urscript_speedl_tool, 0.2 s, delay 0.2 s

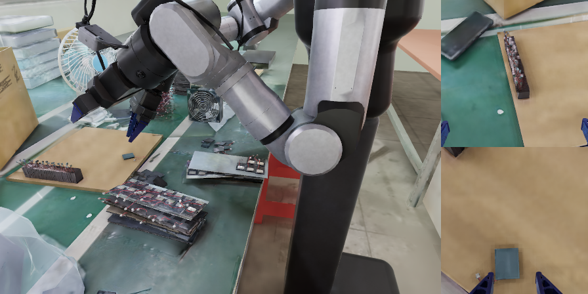R -257 390 759, -52 82 -24, -42 0 91, 34. L -255 231 570, -76 57 32, 39 1 92, 103. Camera 461, 0 49 87, 100 0 0

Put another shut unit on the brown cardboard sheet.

speedl(in_tool([-0.055, -0.007, -0.032, -0.08, -0.09, 0.19]), a=5) # right
rq_move(170) # right
speedl(in_tool([0.000, 0.000, 0.000, 0.00, 0.00, 0.00]), a=5) # left
rq_move(0) # left
